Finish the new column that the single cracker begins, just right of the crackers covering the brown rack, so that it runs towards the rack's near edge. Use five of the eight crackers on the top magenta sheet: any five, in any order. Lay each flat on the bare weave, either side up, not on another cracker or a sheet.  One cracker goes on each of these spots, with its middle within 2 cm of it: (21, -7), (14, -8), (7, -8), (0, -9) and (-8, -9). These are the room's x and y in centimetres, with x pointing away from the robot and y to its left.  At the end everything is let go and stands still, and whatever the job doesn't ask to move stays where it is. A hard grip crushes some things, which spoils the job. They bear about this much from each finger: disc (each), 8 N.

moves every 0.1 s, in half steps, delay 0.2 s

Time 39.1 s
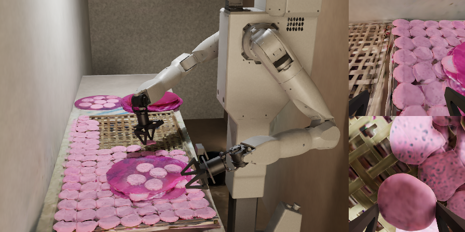C520 R464709736518598491454500411067e518634826 L505679583409539488486500599089e648662647

R500524522
R500516516
R497514512
R497514506
R500516504
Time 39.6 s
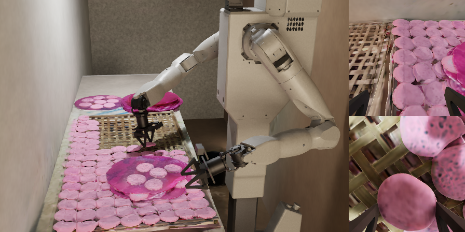C520 R464714739518598491455500411067e519634827 L505679583409539488486500599089e648662647

R502516502
R500518502
R498516502
R500512500
R502504496
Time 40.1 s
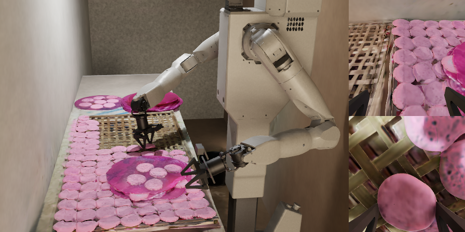C520 R463717741518598491455500411067e519634827 L505679583409539488486500599089e648662647

R500502496
hold
hold
hold
hold
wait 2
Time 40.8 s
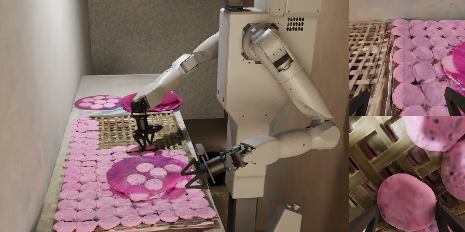C520 R463718741518598491455500411067e519635827 L505679583409539488486500599089e648662647

hold
R500500500502498500507
R500500500500498500507
hold
hold
hold
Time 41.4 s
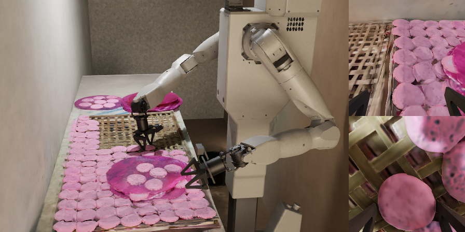C520 R463719741518598491456500410073e519635827 L505679583409539488486500599089e648662647

hold
R500488500
R500478502
R501460492
R498444484
R492434455500512502517
R495434427502522502517
R500454416500522502509
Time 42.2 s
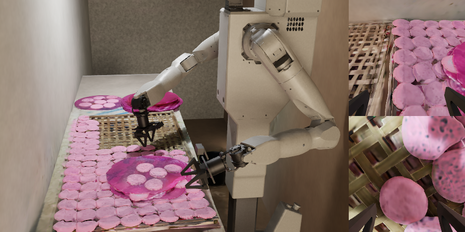C520 R464710738518598492452501412080e518634826 L505679583409539488486500599089e648662647

R506468404496516502500
R506478416498516500500
R505486448500510500500
R503490448500510500500
R500492436500516500500
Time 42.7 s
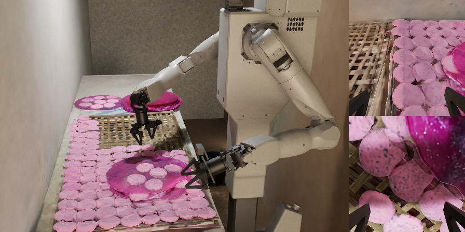C520 R464703720516598489439501421088e513636818 L505679583409539488486500599089e648662647

R499492426500518500500
R502490442498510500500e476500463
R502492442500510502500e476498463
R496494439502516502500
R493496425500518502500
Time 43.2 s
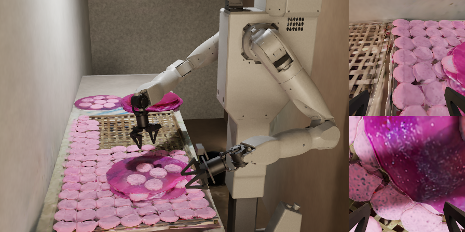C520 R465701706515598488430502428088e509639808 L505679583409539488486500599089e648662647

R504496440498510500500
R506498440498510500500
R500504436502516500500
R499510426502518502500e484510438
R506502440498510502500
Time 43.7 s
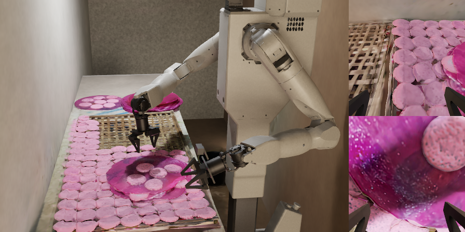C520 R464701693513598487421502439088e505641797 L505679583409539488486500599089e648662647

R509502447498508500500
R501504452500512500500
R498510456502512500500
R500506456500510500500
R503502466498506500500
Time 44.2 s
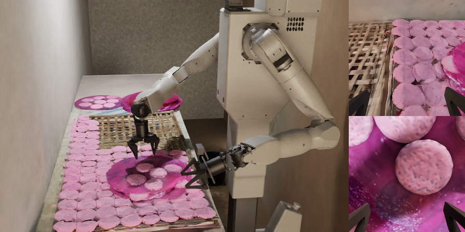C520 R464704680510599487413502450088e504644786 L505679583409539488486500599089e648662647

R504506476
R500506482
R498506484
R500506484500502500500
R502504480
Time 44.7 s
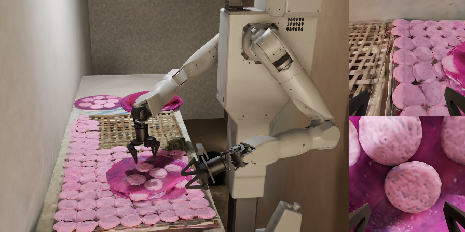C520 R465705674510598486412502452088e504645780 L505679583409539488486500599089e648662647

R502504482500502500500
R502506484
R499504490e509510487
R500502496e509510493
R504502496
